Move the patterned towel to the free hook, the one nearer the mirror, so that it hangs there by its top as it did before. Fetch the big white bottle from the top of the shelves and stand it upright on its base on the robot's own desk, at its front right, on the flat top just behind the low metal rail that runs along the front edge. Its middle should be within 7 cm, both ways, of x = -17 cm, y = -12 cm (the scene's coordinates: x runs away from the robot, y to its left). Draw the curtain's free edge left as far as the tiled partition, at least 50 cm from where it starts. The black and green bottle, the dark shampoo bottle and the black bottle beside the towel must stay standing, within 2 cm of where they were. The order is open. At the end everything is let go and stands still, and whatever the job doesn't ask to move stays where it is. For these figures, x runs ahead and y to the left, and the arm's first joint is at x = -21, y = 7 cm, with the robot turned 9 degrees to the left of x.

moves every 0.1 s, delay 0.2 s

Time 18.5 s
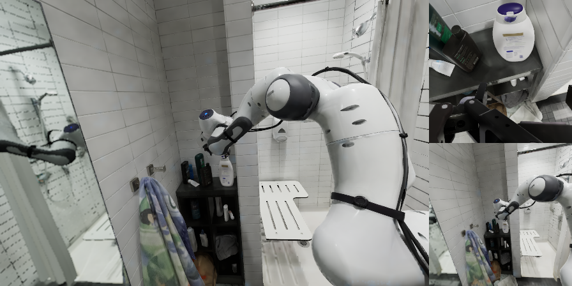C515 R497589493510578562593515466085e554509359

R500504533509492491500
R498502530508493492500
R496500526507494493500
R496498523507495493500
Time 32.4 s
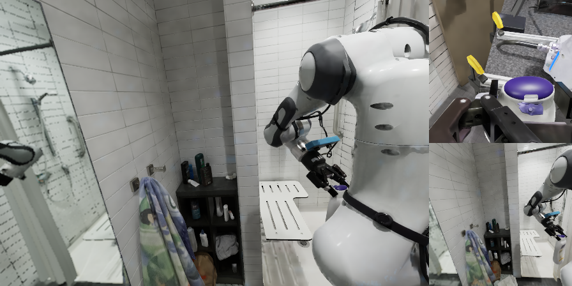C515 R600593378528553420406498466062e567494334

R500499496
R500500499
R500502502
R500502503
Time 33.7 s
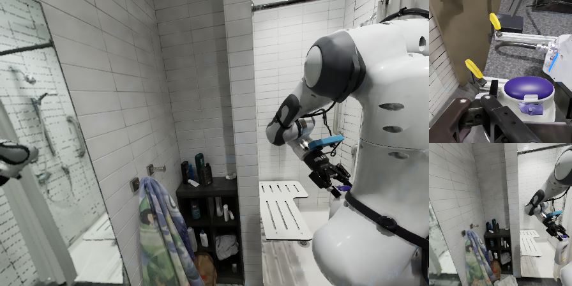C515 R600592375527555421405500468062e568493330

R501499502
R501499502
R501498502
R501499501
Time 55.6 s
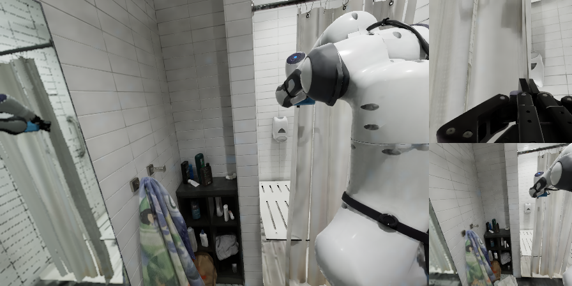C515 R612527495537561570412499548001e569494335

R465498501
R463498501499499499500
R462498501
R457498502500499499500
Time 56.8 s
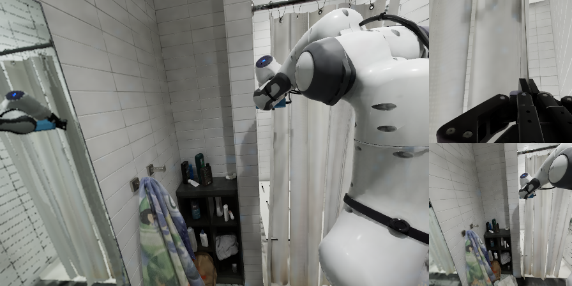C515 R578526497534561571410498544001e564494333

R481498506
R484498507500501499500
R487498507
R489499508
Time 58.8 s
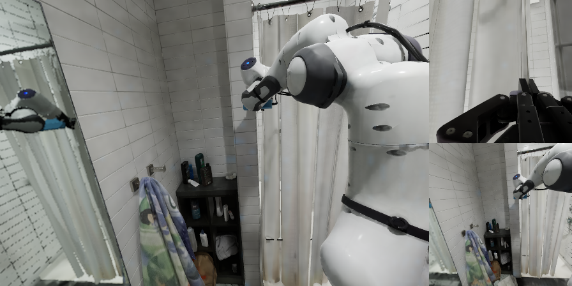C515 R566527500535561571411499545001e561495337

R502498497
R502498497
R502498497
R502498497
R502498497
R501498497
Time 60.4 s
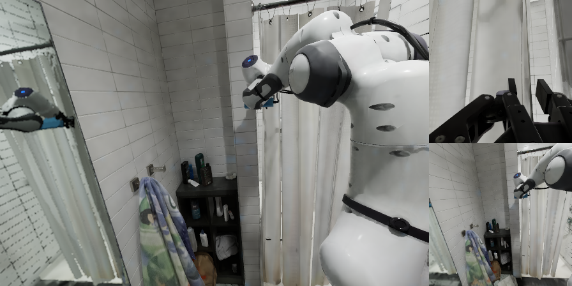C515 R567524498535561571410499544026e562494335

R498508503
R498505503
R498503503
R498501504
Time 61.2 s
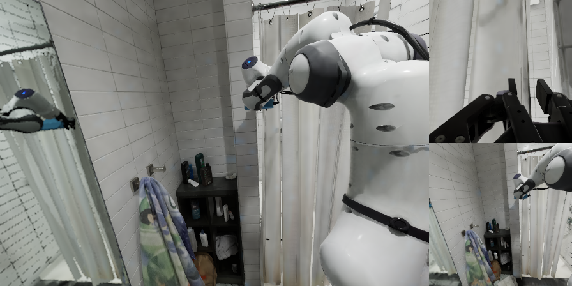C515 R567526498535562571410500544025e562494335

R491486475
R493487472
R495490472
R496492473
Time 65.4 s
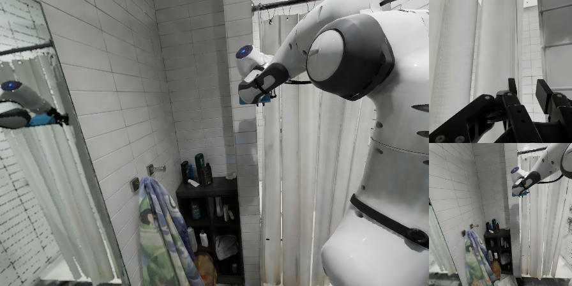C515 R559518485535562571410500544025e564491323

hold
hold
hold
hold
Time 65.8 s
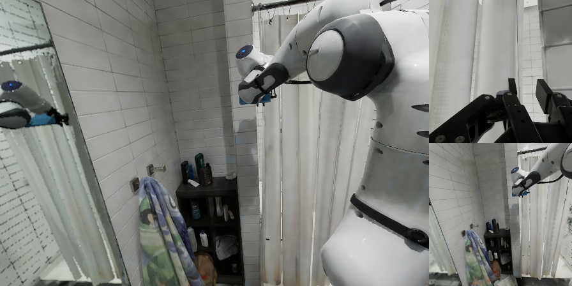C515 R559518485535562571410500544025e564491323

hold
hold
hold
hold
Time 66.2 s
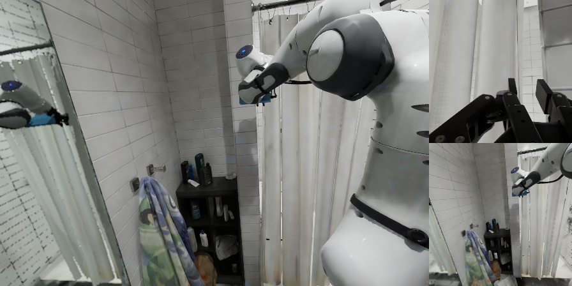C515 R559518485535562571410500544025e564491323

hold
hold
hold
hold
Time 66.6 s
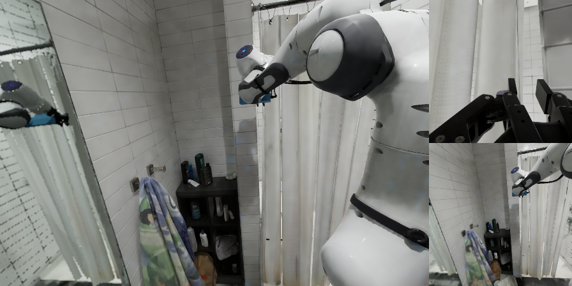C515 R560518485535562571410500544025e564491323

done
